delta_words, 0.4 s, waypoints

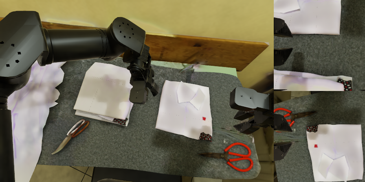R 345 563 118, 0 100 1, 26 -1 96, 25. L 59 681 275, 28 96 -1, -94 28 19, 26. Camera 758, 0 92 38, 100 0 0

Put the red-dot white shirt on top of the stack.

R up 1 tipaway 0 open 2 L right 34 down 15 near 19 tipright 2 open 1
